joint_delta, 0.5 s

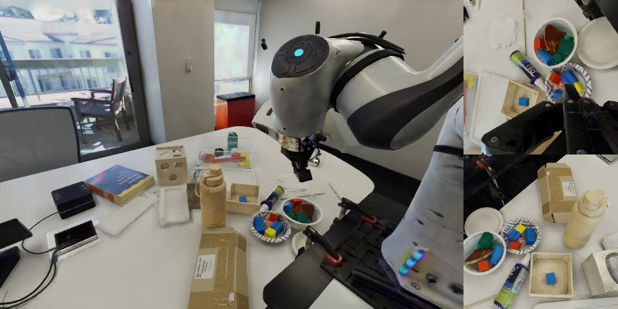R joints 15 -26 29 -168 -30 129 9, 279 87 341, 22 -55 -80, -73 45 -51, 0. Camera 22 541 631, 67 -59 -46, -65 -76 2

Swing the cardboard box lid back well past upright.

R504715600632402425549501
